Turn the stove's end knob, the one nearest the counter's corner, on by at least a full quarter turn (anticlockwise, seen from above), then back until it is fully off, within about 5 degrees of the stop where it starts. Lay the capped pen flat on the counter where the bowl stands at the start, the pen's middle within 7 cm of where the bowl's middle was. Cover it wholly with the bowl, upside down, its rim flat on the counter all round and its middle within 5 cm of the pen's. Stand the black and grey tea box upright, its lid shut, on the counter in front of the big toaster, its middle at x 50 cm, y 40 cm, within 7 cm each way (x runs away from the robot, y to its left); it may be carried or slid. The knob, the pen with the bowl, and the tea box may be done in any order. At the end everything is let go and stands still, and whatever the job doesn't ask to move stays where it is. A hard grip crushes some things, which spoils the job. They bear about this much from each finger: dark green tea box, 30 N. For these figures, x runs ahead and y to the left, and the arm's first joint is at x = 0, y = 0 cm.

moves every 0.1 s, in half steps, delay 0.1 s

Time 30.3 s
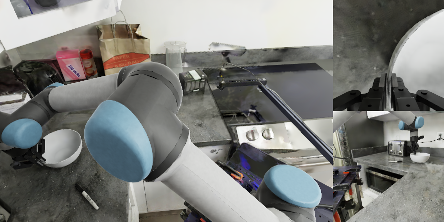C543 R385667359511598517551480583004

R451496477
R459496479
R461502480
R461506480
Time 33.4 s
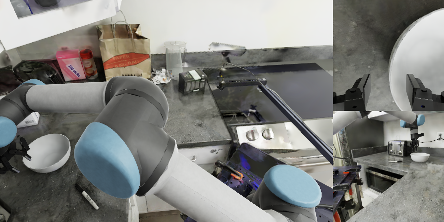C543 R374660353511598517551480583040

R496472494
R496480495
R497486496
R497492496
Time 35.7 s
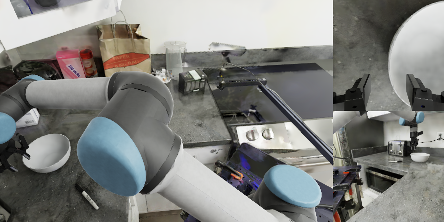C543 R376657352510598516552481583040

R617504470488514510500
R639508461488516510500
R657510453487516511500
R670514446487516511500
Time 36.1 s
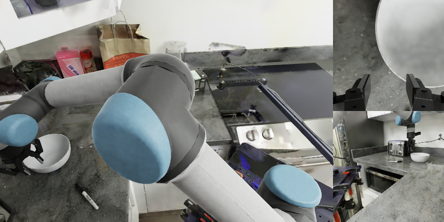C543 R389659348508599511557487581040

R677516440487516511500
R677518436487516511500
R670518437488514510500
R655516440490512511500
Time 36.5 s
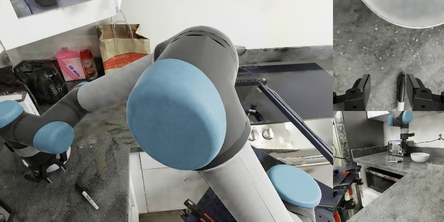C543 R410661341504600505563494578040

R630514448492510507500
R597510460495508506500
R563504474495506504500
R535500484
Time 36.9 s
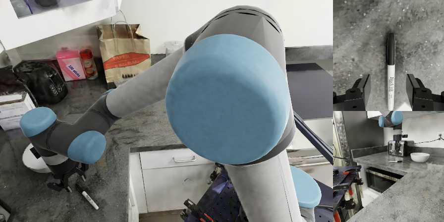C543 R427664335501600501566499575040

R517498493
R506496496
R503494499
R500494500
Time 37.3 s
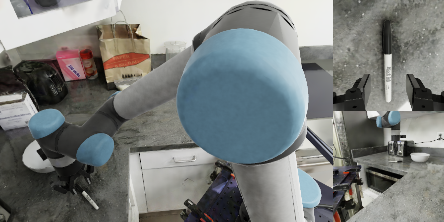C543 R430664334500600500567500574040

R498496499
hold
hold
hold
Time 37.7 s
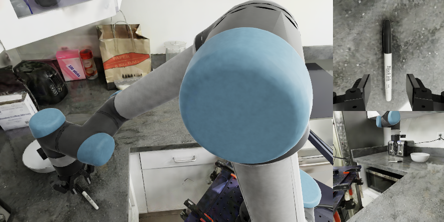C543 R430663334500600500568500574040

hold
R497512501
R497524501
R497536501
R500546500501498498500
R501554498
R503556499
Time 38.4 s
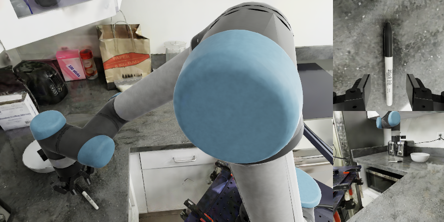C543 R429666334499600500567500574040

R503556499
R504556497
R504558497
R505558498
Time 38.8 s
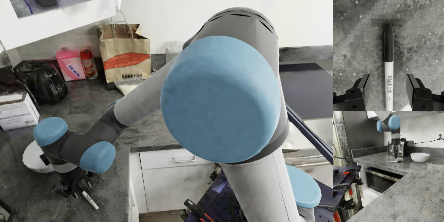C543 R429671334499600500567500574040

R505556498
R505546498
R505536498
R505526498
